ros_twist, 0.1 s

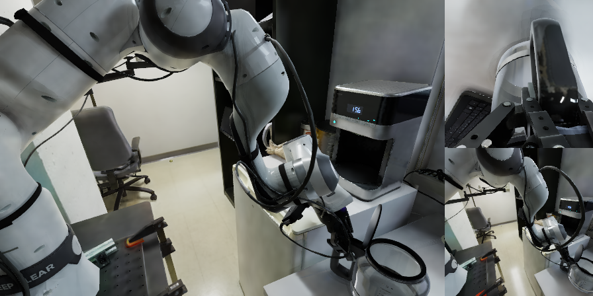R 664 -118 -15, 26 -42 -87, 86 51 0, 31. Camera 216 -391 510, 32 85 -41, 92 -39 -8

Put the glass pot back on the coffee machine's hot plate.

twist: {linear: {x: -0.004, y: -0.009, z: 0.073}, angular: {x: 0.00, y: 0.00, z: 0.00}}
gripper: {position: 0.000}
